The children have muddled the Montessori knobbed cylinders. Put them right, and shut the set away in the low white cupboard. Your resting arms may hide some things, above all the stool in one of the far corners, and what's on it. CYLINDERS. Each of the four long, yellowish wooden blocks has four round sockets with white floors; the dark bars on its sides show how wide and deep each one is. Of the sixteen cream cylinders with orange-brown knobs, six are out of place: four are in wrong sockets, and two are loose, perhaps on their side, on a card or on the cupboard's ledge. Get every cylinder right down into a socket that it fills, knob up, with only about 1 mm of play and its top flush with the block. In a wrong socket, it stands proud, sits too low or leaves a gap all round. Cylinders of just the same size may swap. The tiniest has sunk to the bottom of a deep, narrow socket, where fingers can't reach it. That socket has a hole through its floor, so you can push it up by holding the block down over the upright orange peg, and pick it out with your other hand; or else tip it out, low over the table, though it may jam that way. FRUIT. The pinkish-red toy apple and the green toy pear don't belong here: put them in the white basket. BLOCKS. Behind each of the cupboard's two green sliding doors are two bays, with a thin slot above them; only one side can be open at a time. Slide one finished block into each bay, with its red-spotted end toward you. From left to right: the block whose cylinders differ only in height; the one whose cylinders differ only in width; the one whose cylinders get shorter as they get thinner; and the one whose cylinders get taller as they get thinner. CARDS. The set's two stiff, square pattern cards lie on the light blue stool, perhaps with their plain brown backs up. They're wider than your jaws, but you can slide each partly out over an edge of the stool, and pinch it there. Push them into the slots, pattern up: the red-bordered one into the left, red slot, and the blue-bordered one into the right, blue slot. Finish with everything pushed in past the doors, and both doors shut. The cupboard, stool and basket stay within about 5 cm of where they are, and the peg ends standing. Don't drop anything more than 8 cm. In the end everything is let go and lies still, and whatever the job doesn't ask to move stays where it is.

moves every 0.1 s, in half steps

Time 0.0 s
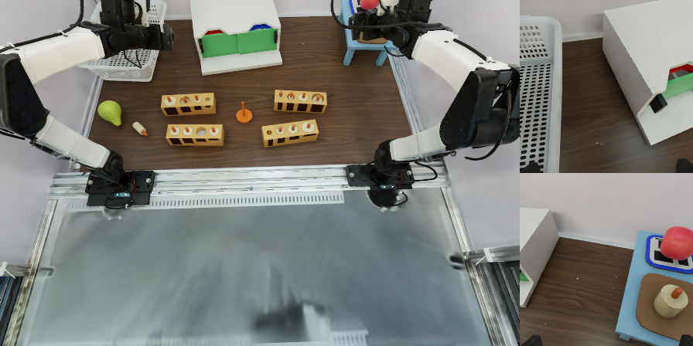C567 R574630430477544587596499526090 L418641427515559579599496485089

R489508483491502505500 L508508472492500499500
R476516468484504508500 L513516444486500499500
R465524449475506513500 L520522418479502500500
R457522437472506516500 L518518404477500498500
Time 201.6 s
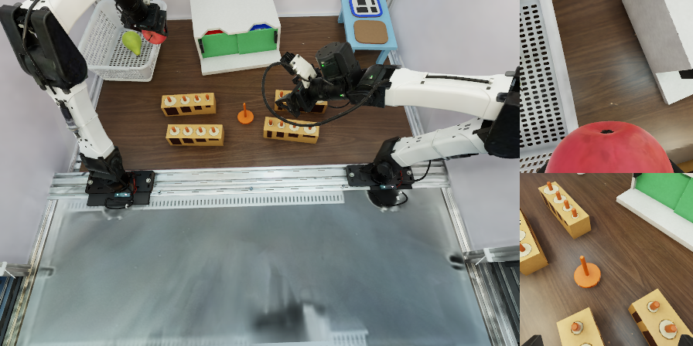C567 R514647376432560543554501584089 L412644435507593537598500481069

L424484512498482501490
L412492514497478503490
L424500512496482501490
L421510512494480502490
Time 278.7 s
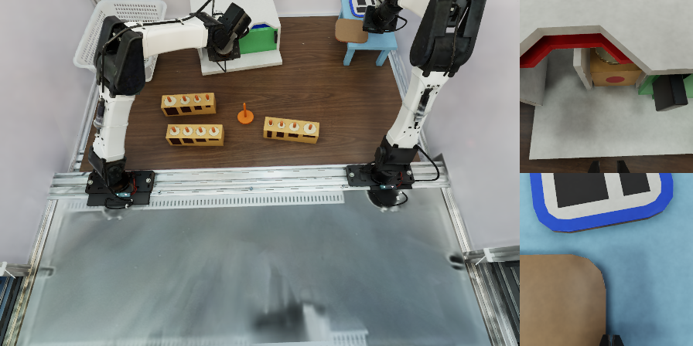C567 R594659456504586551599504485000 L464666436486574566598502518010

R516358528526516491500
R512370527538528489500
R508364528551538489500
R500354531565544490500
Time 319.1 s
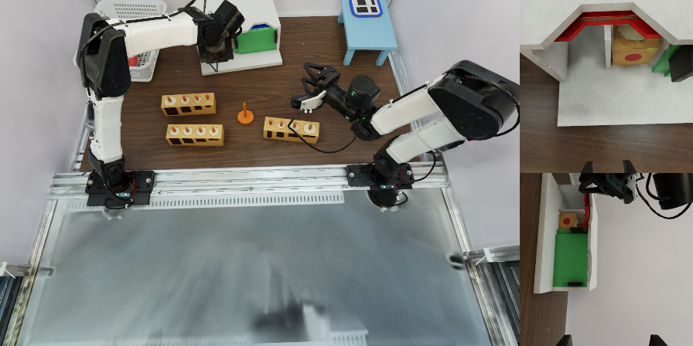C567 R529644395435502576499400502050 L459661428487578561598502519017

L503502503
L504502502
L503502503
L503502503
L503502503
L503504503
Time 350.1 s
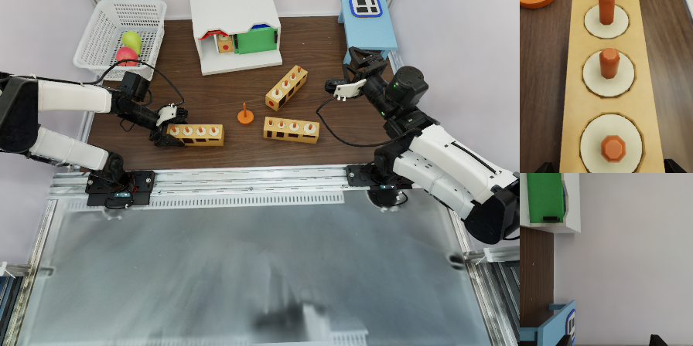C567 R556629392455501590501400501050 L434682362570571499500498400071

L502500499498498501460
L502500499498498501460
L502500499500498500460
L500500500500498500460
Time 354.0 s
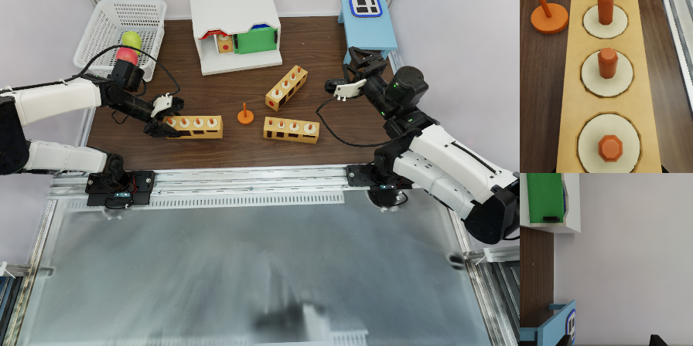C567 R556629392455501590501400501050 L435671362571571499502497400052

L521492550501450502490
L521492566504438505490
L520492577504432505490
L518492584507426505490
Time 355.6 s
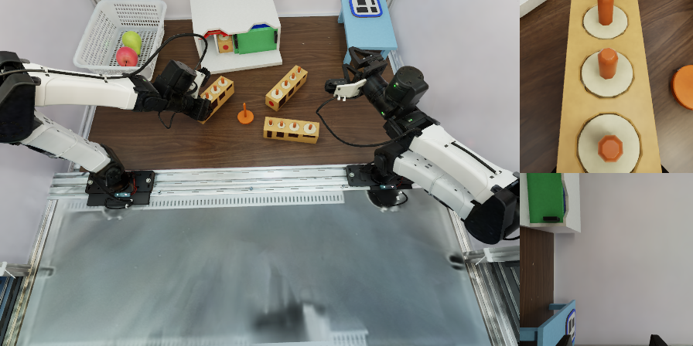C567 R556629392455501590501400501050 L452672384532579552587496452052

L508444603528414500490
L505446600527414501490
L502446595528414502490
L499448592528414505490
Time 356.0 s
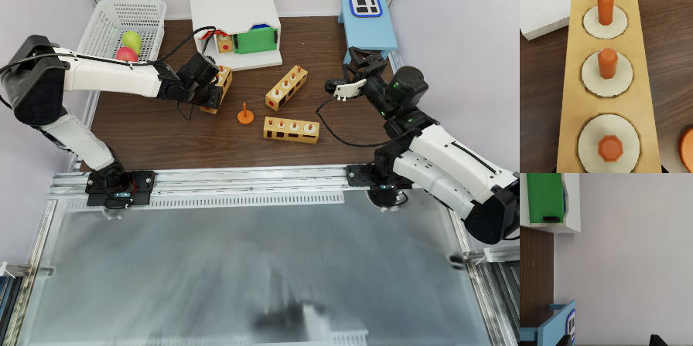C567 R556629392455501590501400501050 L457670393515579559598497480052

L494450586528416508490
L486458582528426508490
L476464577529436510490
L465478574529452512490
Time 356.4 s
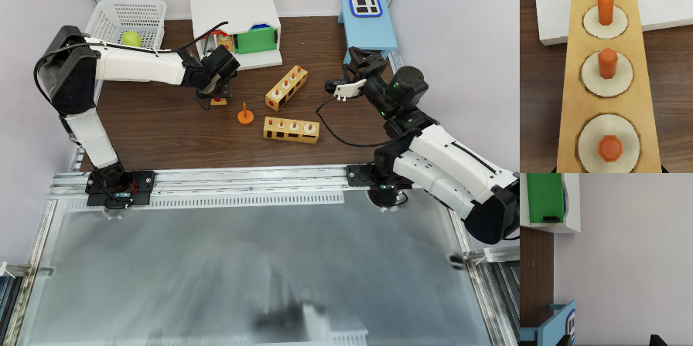C567 R556629392455501590501400501050 L461670399501580560600497503052

L462488573529464512490
L463482568530472514490
L464480569532476513490
L473478567535480510490
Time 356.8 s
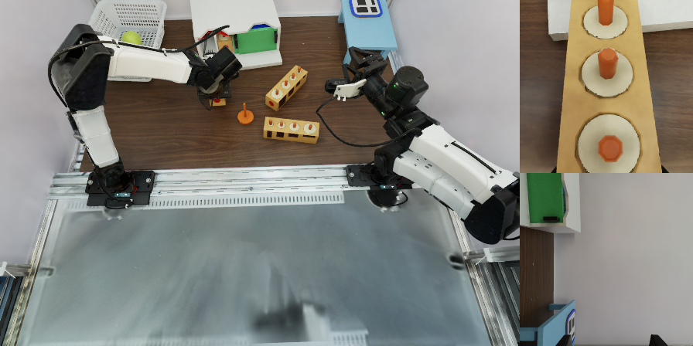C567 R556629392455501590501400501050 L459675402494581558599499511052

L477478566533482509490
L476476562533482509490
L476480562535482510490
L476486565535482510490
L476490567533482509490
L475494570533482509490
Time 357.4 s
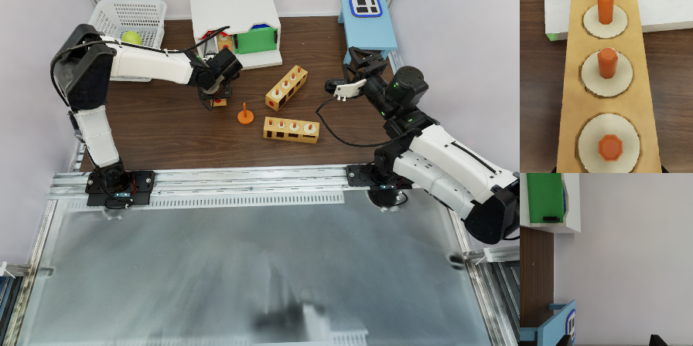C567 R556629392455501590501400501050 L460676403495581558599499511052

L472498573533482509490
L472496573533482509490
L471494574533482509490
L471490574533480509490
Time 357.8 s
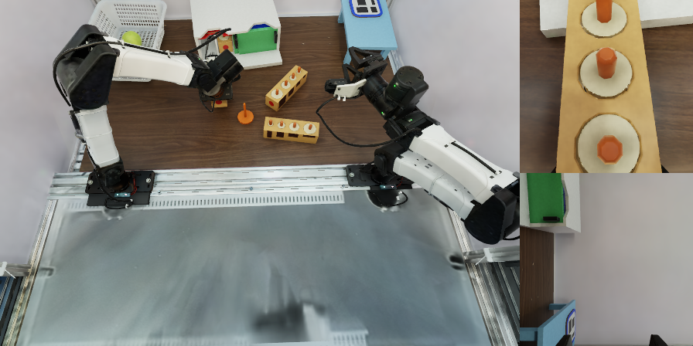C567 R556629392455501590501400501050 L460677402495581558600499510052

L469486573533480509490
L468486574533480509490
L468486574533480509490
L468486574533480509490
L468486574533480509490
L468484574533480509490
L478490555526486507490
L493496519510494502490
L498500501500500500490
L495498504
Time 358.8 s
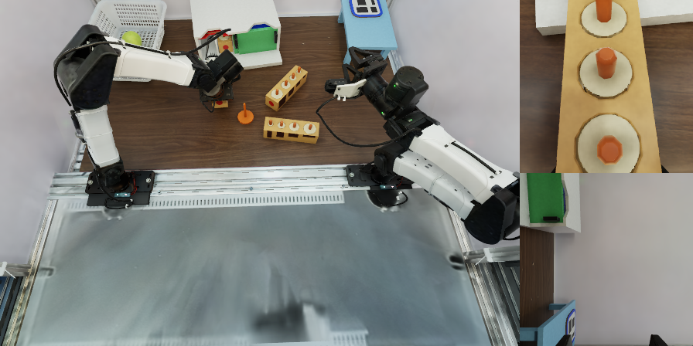C567 R556629392455501590501400501050 L460678402496582558600499509052

L492496506
L492496506
L492496506
L492496506
L492496506
L494496505
L494496505
L494496505
L494496505
L494496505
L495498504
L495498504
L495498504
L495498504
L495498504
L495498504
L495498504
L495498504
L495498504
L497498503
L497498503
L497498503
L497498503
L497498503
L497498503
L495480497507494502490
L495460491511492504490
L493444485515490506490
L499426480518488503490
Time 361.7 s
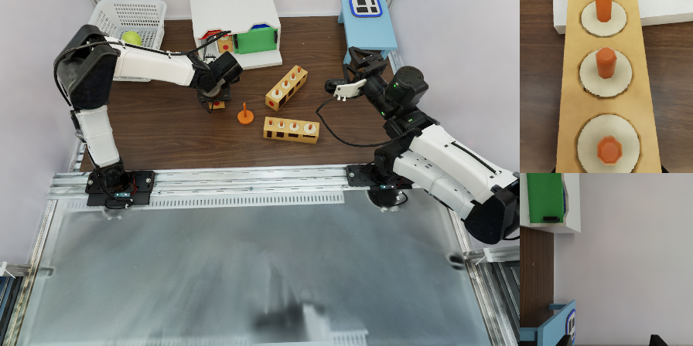C567 R556629392455501590501400501050 L457677401489581558599504513052

L509408482524488498490
L514394488529488494490
L512410514528490492490
L503432534523492494490
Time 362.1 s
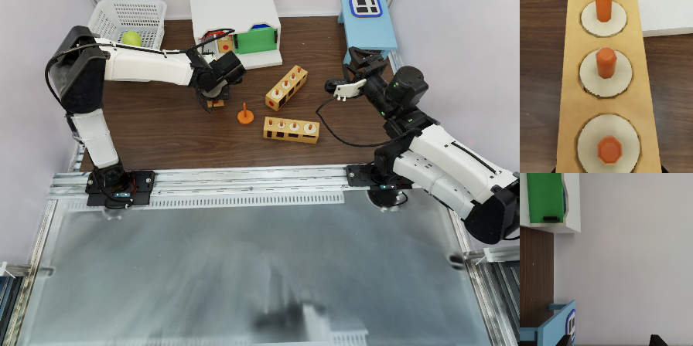C567 R556629392455501590501400501050 L458670399486577562599505516052

L500458550519494495490
L498472559516496494490
L504484564516498494490
L513494562515500493490
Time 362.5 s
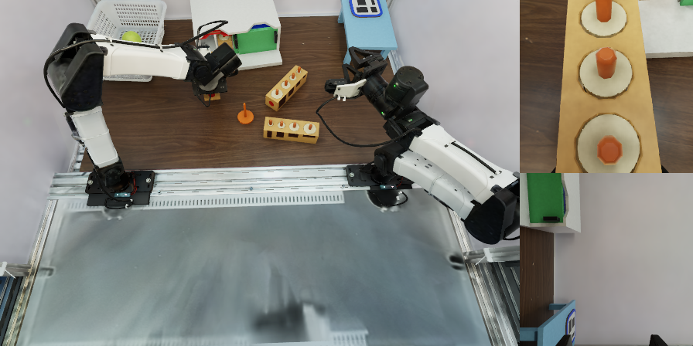C567 R556629392455501590501400501050 L454669404484576563598505520052

L521496547513502494490
L525504536512504495490
L527506529510504494490
L529508528512504493490
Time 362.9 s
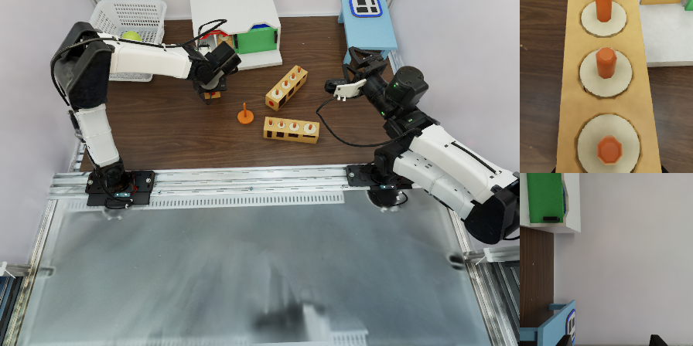C567 R556629392455501590501400501050 L454671408483575564598505520052

L525504523512504493490
L521506522510502494490
L518508519509502495490
L516514516507502496490
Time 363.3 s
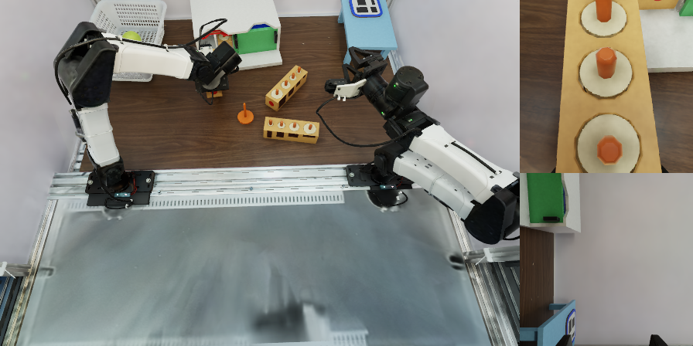C567 R556629392455501590501400501050 L455672410485574565598503519052

L513518515507502496490
L513518515507502496490
L513514513506502495490
L512512508505502496490
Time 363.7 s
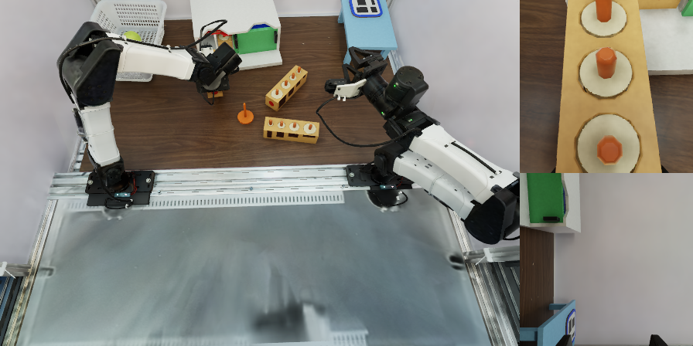C567 R556629392455501590501400501050 L455674411485574565598503520052

L512510505505504496490
L511508504506504498490
L513508503505504496490
L513506503505502496490
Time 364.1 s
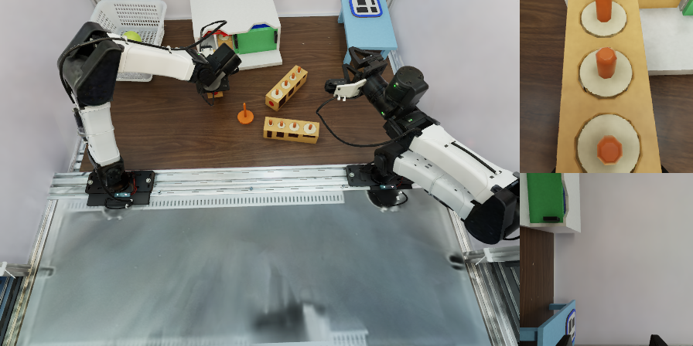C567 R556629392455501590501400501050 L455675412485574566598503519052

L513504503
L510502502
L507502499
L504502499
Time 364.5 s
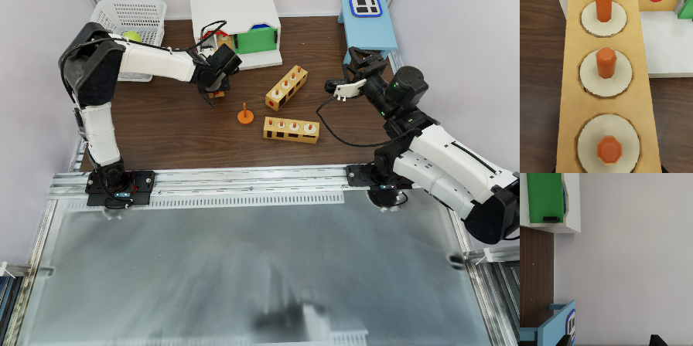C567 R556629392455501590501400501050 L456675412487573567598500519052

hold
hold
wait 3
L501500504
L503500510
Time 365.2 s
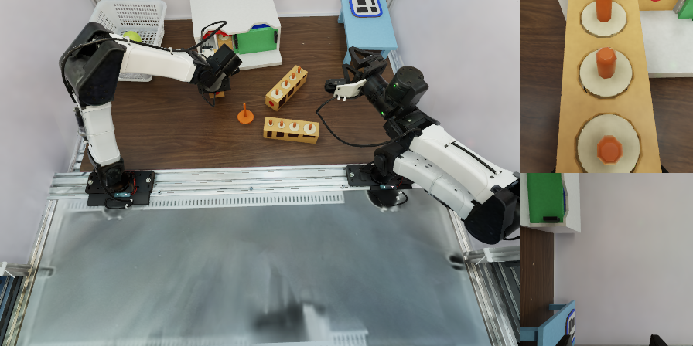C567 R556629392455501590501400501050 L456676412487573567598500519052

L504502515500502503490
L504498517
L508490522
L509488526
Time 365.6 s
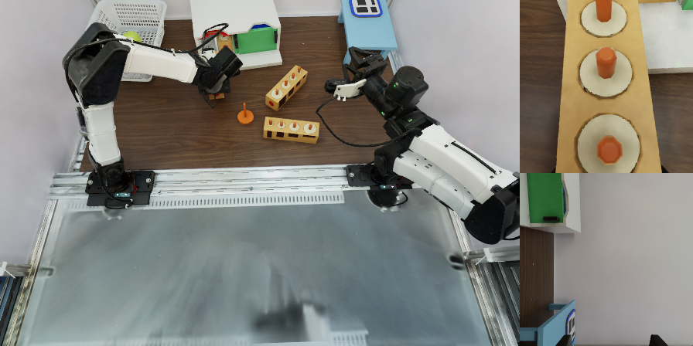C567 R556629392455501590501400501050 L456678413486573567598503518052

L509488532
L506490529
L503490531
L504490530500500494490
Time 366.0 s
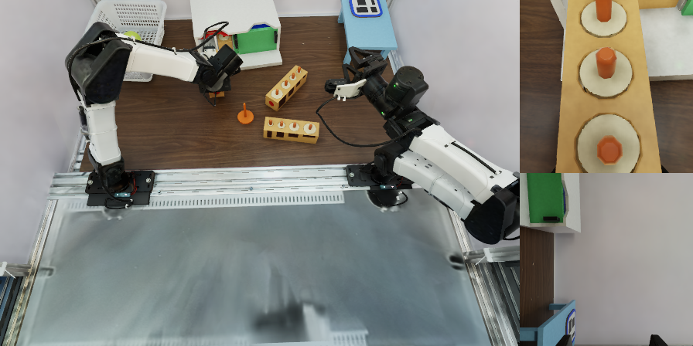C567 R556629392455501590501400501050 L456678415485573567598504518052

L504490533500500494490
L504490530500500494490
L502492524499500493490
L498492520499500493490
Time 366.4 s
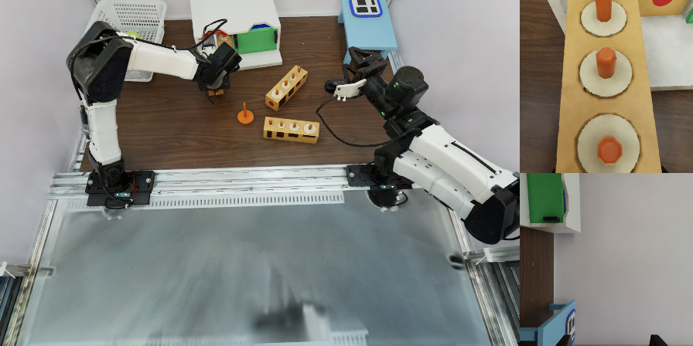C567 R556629392455501590501400501050 L455678417484572567598505518052

L499492517499500493490
L496492517499500493490
L493494514499502493490
L496494511498502491490
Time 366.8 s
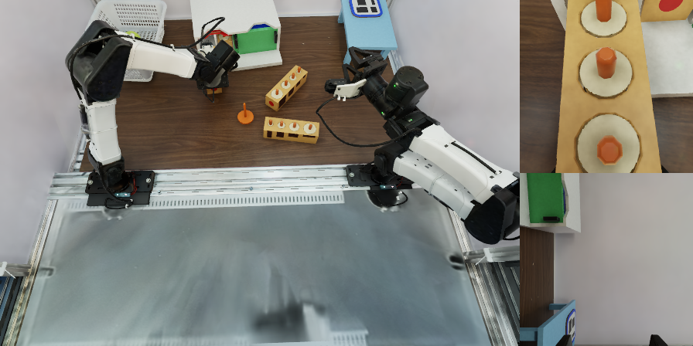C567 R556629392455501590501400501050 L453678419484572567598505519052

L499494508498502491490
L501494504498502491490
L503494503498502491490
L501494502498502491490
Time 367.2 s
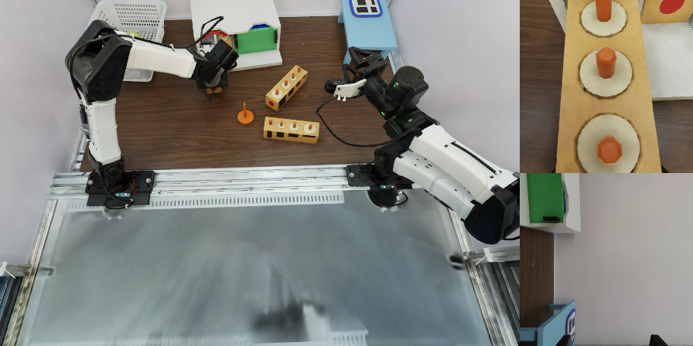C567 R556629392455501590501400501050 L453678420484572568598504518052

L501492502498502491490
L501494502498502494490
L500494500
L500494497
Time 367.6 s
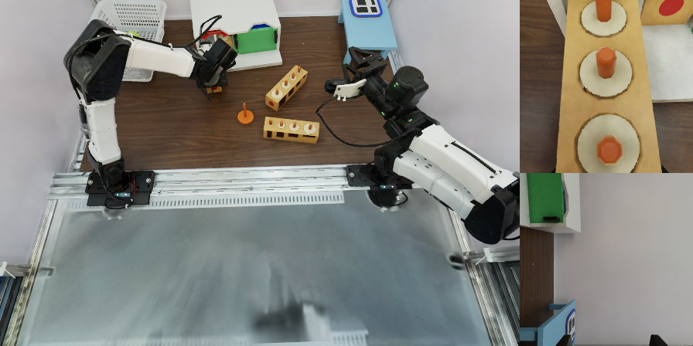C567 R556629392455501590501400501050 L453678420486573567598502518052

L500494497
L500494497
L500494497
L500496497
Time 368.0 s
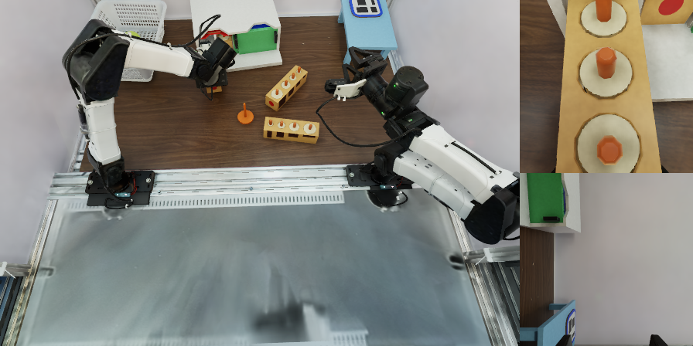C567 R556629392455501590501400501050 L453678420487573567598501518052

L502496499
L500496500
L500496500
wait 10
L498504501
L497508503
L496514501
L495518504
L495522507
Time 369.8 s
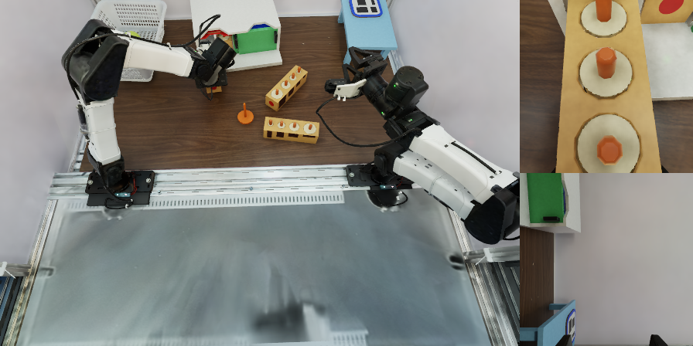C567 R556629392455501590501400501050 L453678420487573567598501517052

L496524508
L495524512
L494524518
L492524522
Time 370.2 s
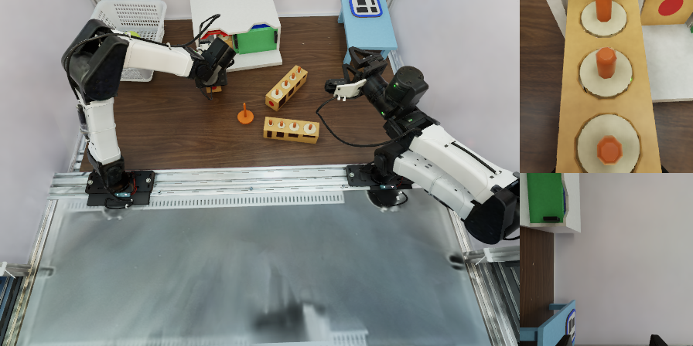C567 R556629392455501590501400501050 L453678420487573567598501517052

L493524526
L496524527
L498524528
L497524531
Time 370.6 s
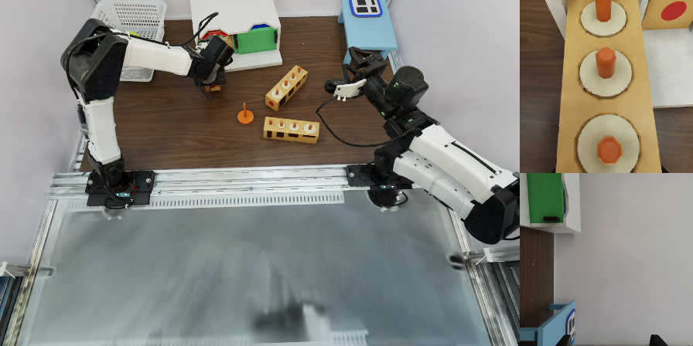C567 R556629392455501590501400501050 L452678422488573567599502516052

L497522534
L498520535
L498518535
L497516537
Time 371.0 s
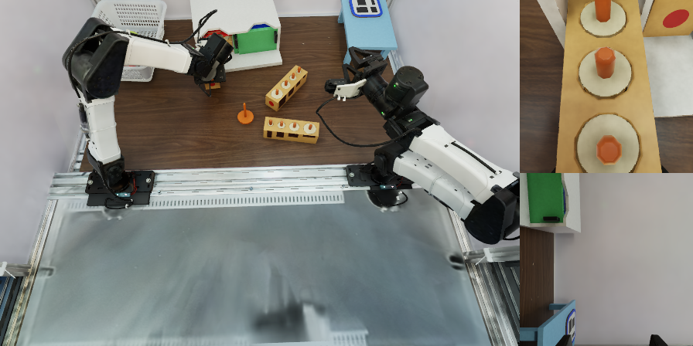C567 R556629392455501590501400501050 L451677424488573567599502517052

L497516534
L498514535
L497516534
L497516534
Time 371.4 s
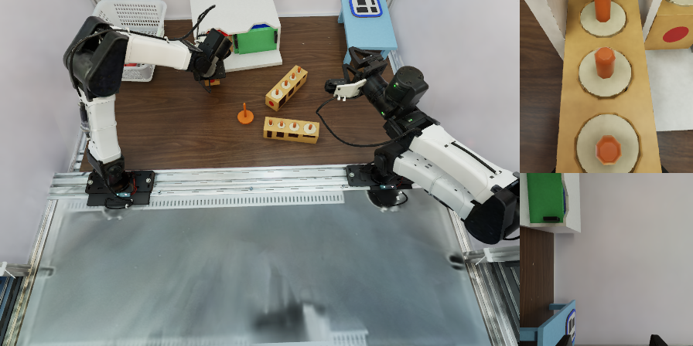C567 R556629392455501590501400501050 L451676427488573568599501517052

L497516531
L497516531
L497516531
L497514534
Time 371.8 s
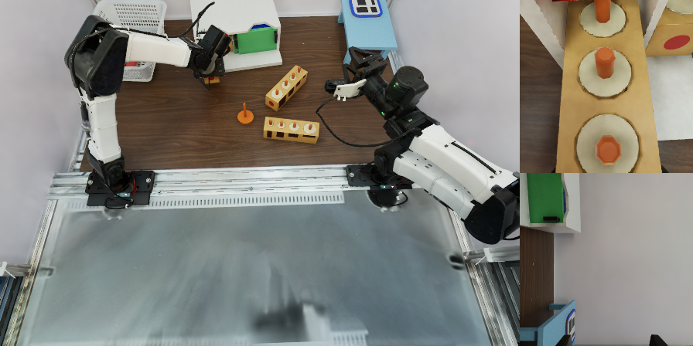C567 R556629392455501590501400501050 L451676429488573567599501517052

L497514534
L499514530
L498514525
L500516521
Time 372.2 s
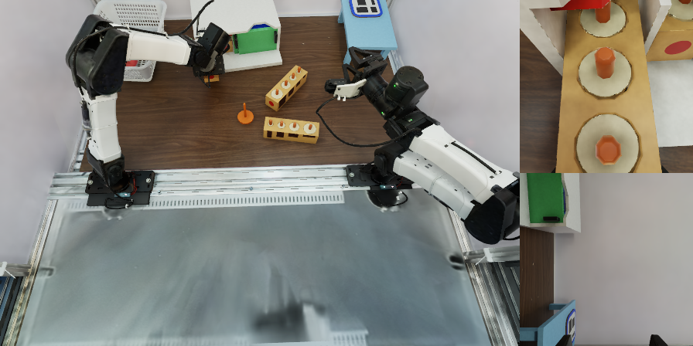C567 R556629392455501590501400501050 L450676430488574567599502516052

L500516521
L500516521
L500516521
L500514518
L500512513
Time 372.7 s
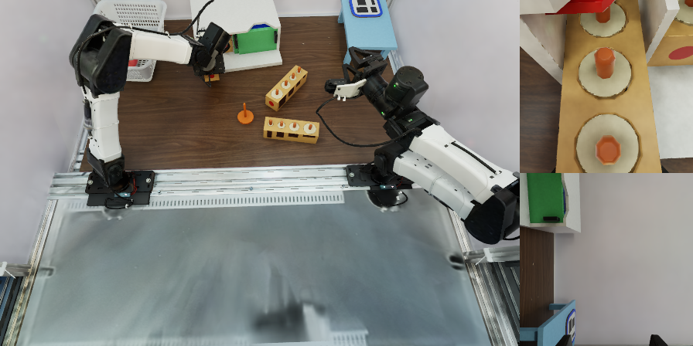C567 R556629392455501590501400501050 L450677432487574567598502517052

L501506504
hold
hold
hold
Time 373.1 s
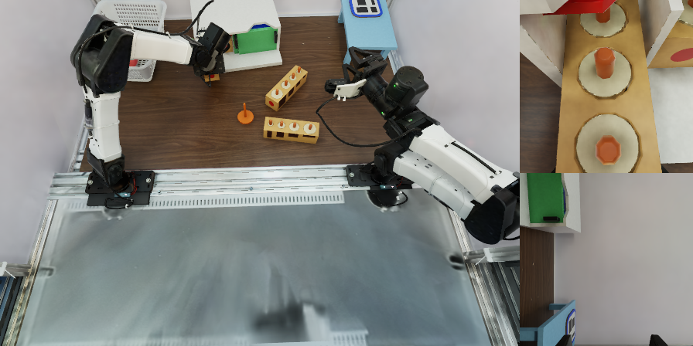C567 R556629392455501590501400501050 L450678433487573567598501518052

L502500499500500500517
L502500499500500500517
L502500499500500500516
L499506496
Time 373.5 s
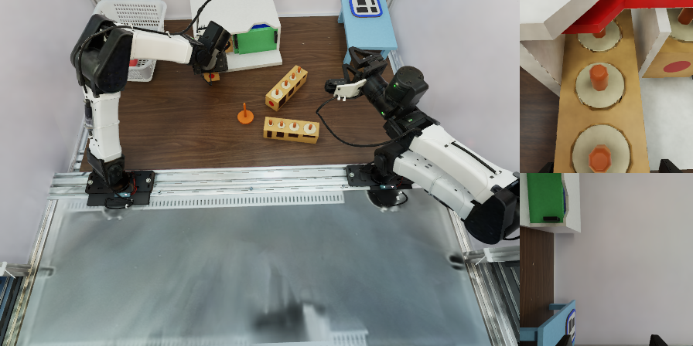C567 R556629392455501590501400501050 L451676435488571569598499518067

L495512488494500502500
L495514488494500502500
L495514488494500502500
L500492472494500502500
L501470455
L508472428503500503500
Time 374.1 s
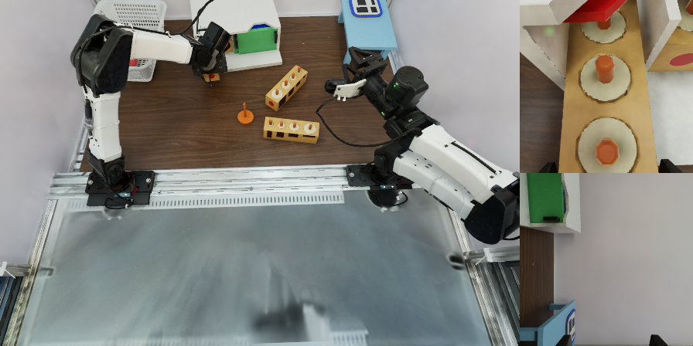C567 R556629392455501590501400501050 L450677433486573567598501519067

L513474413510500502500
L512480414514500501500
L510492431516498500500
L503498451517494499500
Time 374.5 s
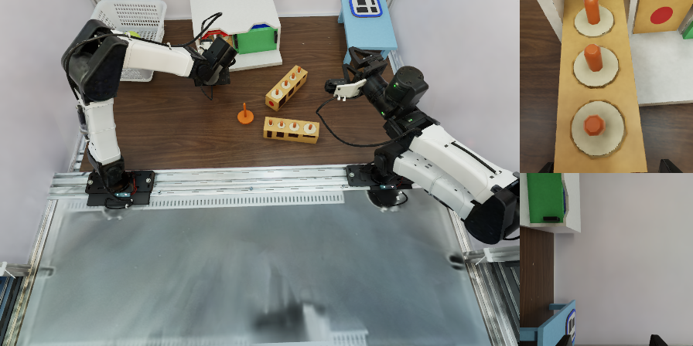C567 R556629392455501590501400501050 L453676420486570570599505515067

L501498460516492497500
L501492467517494496500
L503490485513496494500
L500490497512496493500
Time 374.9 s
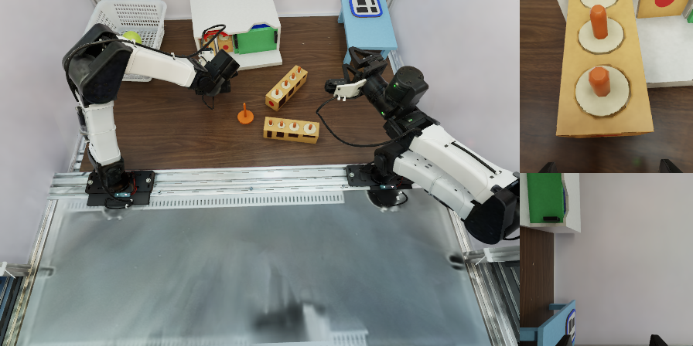C567 R556629392455501590501400501050 L453678416484567572598505517067

L496492508509496492500
L496498508506496495500
L491506508505498496500
L488512507
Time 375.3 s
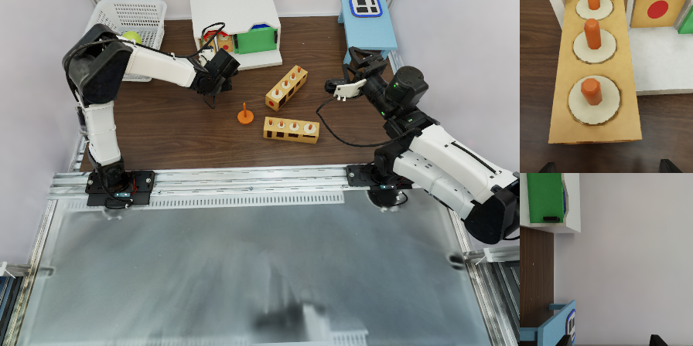C567 R556629392455501590501400501050 L455677417486565574598501518067

L487514506
L488516502
L490516498
L491518495
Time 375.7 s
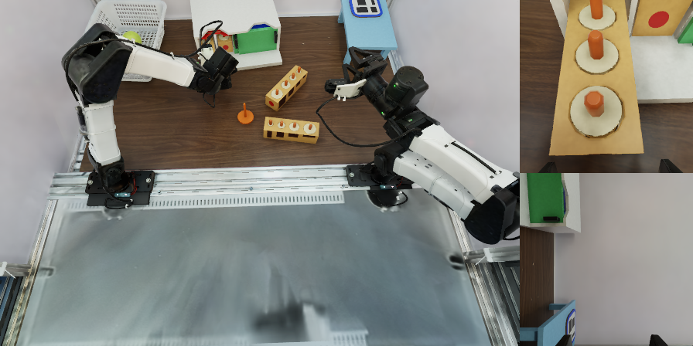C567 R556629392455501590501400501050 L454677419486564575598499519067

L489518493
L489520493497500505500
L489518493
L493512495
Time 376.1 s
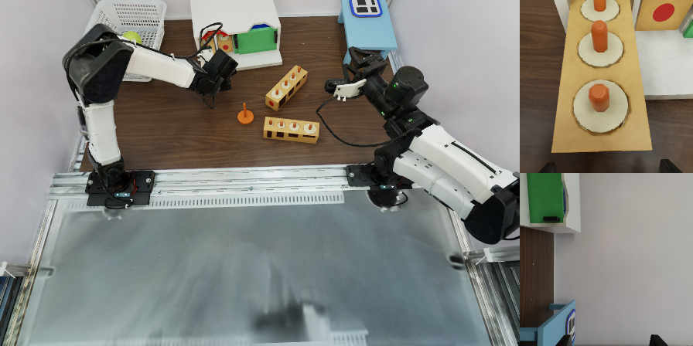C567 R556629392455501590501400501050 L454678418486565575598500518067

L496508498
L499502498
hold
hold
hold
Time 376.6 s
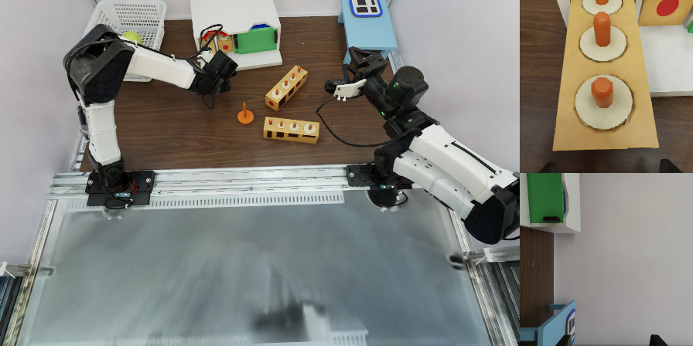C567 R556629392455501590501400501050 L453679418485565574598501518067

L500498500500500500460
L500498500500500500460
L500498500500500500460
L500498500500500500480
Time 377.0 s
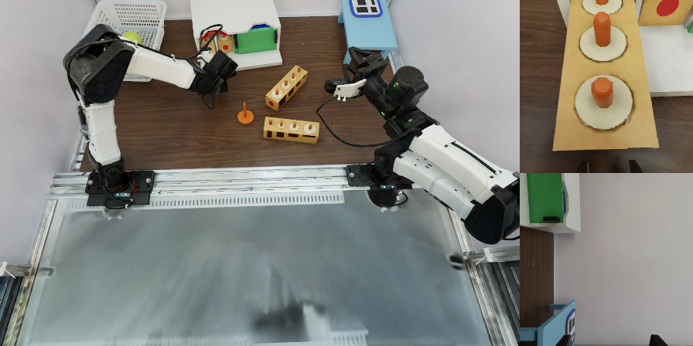C567 R556629392455501590501400501050 L453679418485565574598501518019

L500498500500500500485
hold
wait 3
L497498515
L496498529
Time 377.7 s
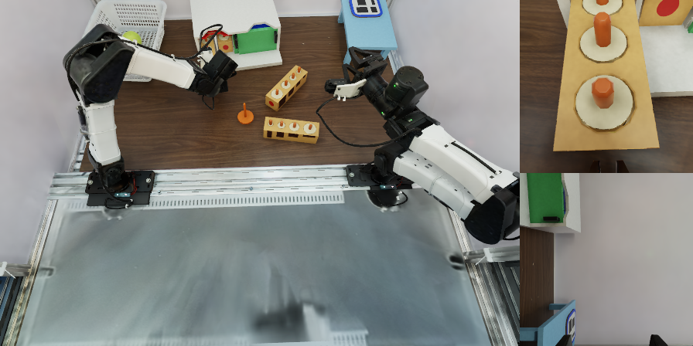C567 R556629392455501590501400501050 L452679418485565574598502518009

L491496555
L493494576
L499488592
L503484600502504493500
